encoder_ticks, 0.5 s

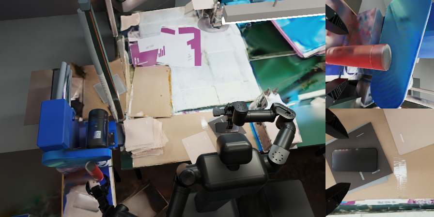R joints -85 -42 89 -126 -9 88 72, 399 -151 93, 0 0 -100, 100 -8 0, 94. L joints 55 24 66 -89 49 5 -39, 136 755 95, 89 29 -35, 31 -95 0, 94. Camera -310 390 1715, 47 -6 -88, -13 -99 0
1086,1571,3066,612,1940,3051,2867,94,2672,2324,2797,1034,2603,2105,1601,94

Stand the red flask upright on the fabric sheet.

1086,1571,3066,612,1940,3051,2867,94,2626,2388,2769,1062,2599,2132,1641,90
